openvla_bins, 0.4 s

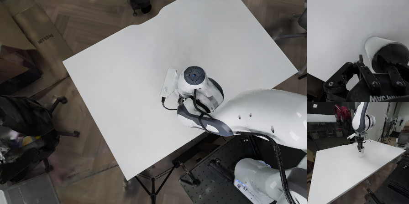R 152 -45 911, 5 13 99, 31 -94 11, 42. Camera 997, 0 -19 -98

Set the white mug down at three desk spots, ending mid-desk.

129 128 127 127 129 128 7
